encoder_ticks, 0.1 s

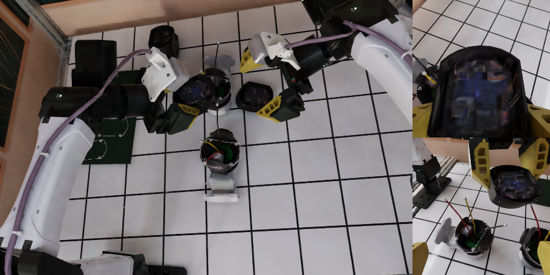R joints 30 124 125 -72 -65 -70, 330 49 256, -32 86 -40, 94 35 0, 90. L joints -2 81 74 -51 41 45, 327 178 235, 36 -67 -65, -88 -48 2, 61. Camera -10 -20 877, 36 22 -91, 8 -98 -20
2384,3459,3466,1225,1314,1249,90,2022,2967,2888,1462,2518,2560,61

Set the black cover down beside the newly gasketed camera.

2384,3459,3466,1225,1314,1249,90,2001,2941,2908,1406,2555,2604,41
